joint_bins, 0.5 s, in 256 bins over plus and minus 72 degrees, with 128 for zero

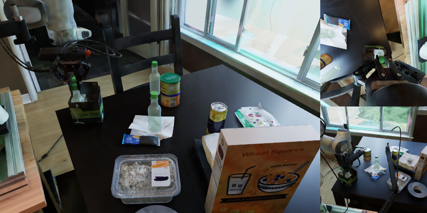R joints -5 -20 -20 -164 -11 143 -82, 317 -134 167, -3 1 -100, -92 39 3, 25. Camera 197 -922 602, 43 69 -58, 85 -52 0

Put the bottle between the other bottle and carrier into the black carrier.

130 127 126 127 127 129 129 0
